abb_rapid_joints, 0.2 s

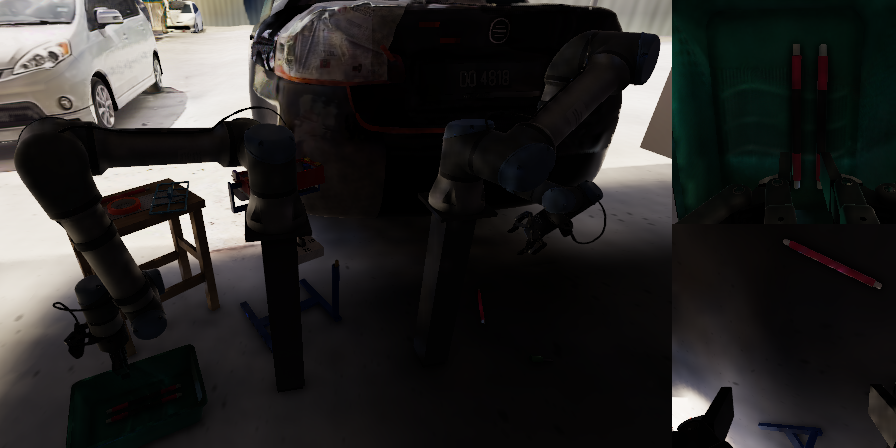R joints -159 -151 -128 -3 122 17, 136 -586 355, 43 35 -83, -90 9 -42, 88. L joints 20 -173 -109 11 90 4, -26 712 183, 0 0 -100, 97 26 0, 22. Camera -888 276 1096, 85 -18 -49, -20 -98 0
T_ROB_R: MoveAbsJ [-159.2,-151.3,-127.6,-3.2,121.7,17.2], vmax, fine, tool0;
T_ROB_R: g_MoveTo 87.6;
T_ROB_L: MoveAbsJ [19.7,-172.6,-108.5,11.2,89.9,3.9], vmax, fine, tool0;
T_ROB_L: g_MoveTo 22.2;

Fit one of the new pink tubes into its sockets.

T_ROB_R: MoveAbsJ [-151.7,-165.6,-119.2,11.8,115.3,8.5], vmax, fine, tool0;
T_ROB_L: g_MoveTo 22.1;
